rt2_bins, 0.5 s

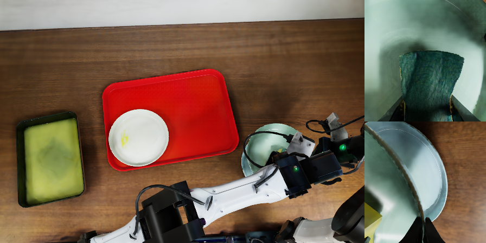R 214 -345 99, 6 35 -93, -14 -92 -36, 4. L 196 -256 110, 37 -24 -90, -51 -86 3, 36. Camera 27 26 909, 36 -2 -93, -5 -100 0

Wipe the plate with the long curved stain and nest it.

0 125 131 103 130 129 128 255 136 180 160 143 131 131 167
